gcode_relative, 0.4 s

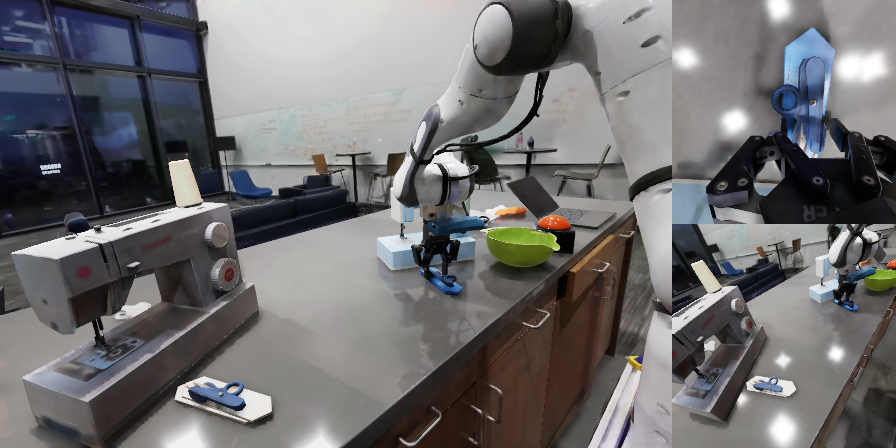R 508 -276 22, -1 0 -100, 45 89 0, 55. Camera 31 491 414, 74 -63 -25, -66 -75 -7

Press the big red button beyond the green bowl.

G91 G1 X0.5 Y-0.1 Z41.3 A0.0 B-0.2 C-0.1 S71.8
